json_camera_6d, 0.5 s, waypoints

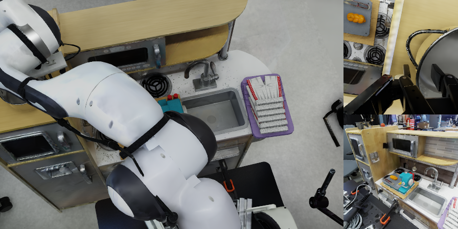R -355 -102 1120, 0 42 91, -91 38 -18, 32. Camera 1462, 0 -42 -91
{"arm": {"position": [-0.355, -0.102, 1.120], "rotation": [0.424, 0.822, -0.380, -0.906, 0.383, -0.181], "gripper": 0.032}}

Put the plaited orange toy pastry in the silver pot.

{"arm": {"position": [-0.350, -0.118, 1.083], "rotation": [0.427, 0.820, -0.382, -0.904, 0.386, -0.183], "gripper": 0.032}}
